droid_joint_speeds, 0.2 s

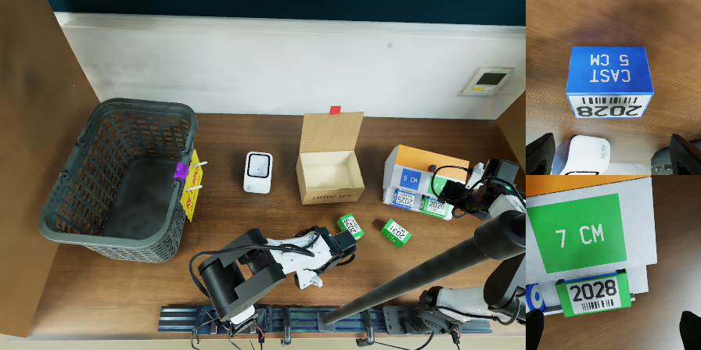R joints -26 81 53 -33 0 2, 313 -400 139, 45 -21 -87, -43 -90 0, 89. L joints -62 86 45 -53 -33 89, 184 112 79, 45 31 -84, -51 86 5, 75. Camera -119 211 940, 54 -3 -84, 0 -100 4

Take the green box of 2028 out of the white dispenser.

[0.00, 0.00, 0.00, 0.00, 0.00, 0.00, 0.11, 0.01, 0.00, 0.00, 0.00, 0.01, 0.03, 0.24]
